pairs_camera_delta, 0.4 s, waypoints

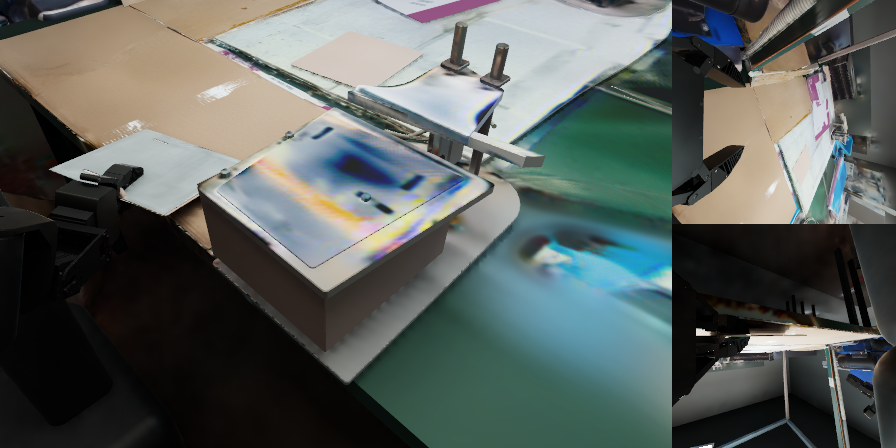R -295 -70 748, 14 -51 85, 12 -84 -53, 4. L -601 -588 1031, 75 21 63, 37 65 -66, 94. Camera 501, 0 -72 -69

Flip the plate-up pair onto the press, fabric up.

R: position x=+41 y=-63 z=-9 rotation rx=-24.2 ry=-14.5 rz=-2.4 grip=-4
